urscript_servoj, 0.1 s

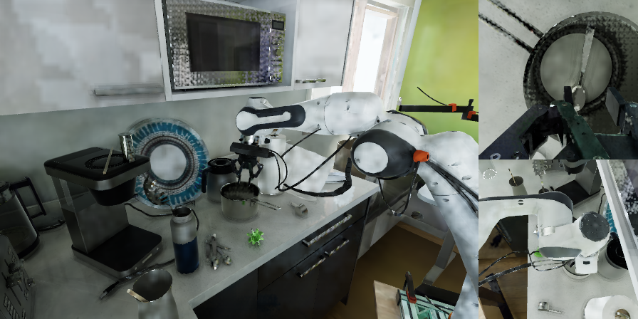R joints -19 36 -9 -68 15 105 47, 691 -271 145, 9 13 -99, 97 21 12, 40. Camera 331 525 586, 41 -84 -36, -90 -43 -1
servoj([-0.3288, 0.6347, -0.1496, -1.1796, 0.2660, 1.8278, 0.8183])
rq_move(139)

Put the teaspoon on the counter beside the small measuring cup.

servoj([-0.3417, 0.6850, -0.1421, -1.1077, 0.2881, 1.7940, 0.8385])
rq_move(138)
